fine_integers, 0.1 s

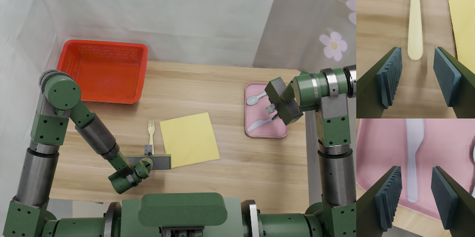R 430 -364 67, 1 1 -100, 92 39 1, 31. L 269 104 50, 34 -1 -94, 0 -100 1, 33. Camera 1 14 1176, 35 -1 -94, -2 -100 0
43019,-36378,6658,-17377,-26151,-211,3057,26894,10384,4978,30850,30,5459,3349

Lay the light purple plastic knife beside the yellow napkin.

43001,-36491,6648,-17366,-26157,-224,2953,26817,10461,5268,30867,-32,5501,3263
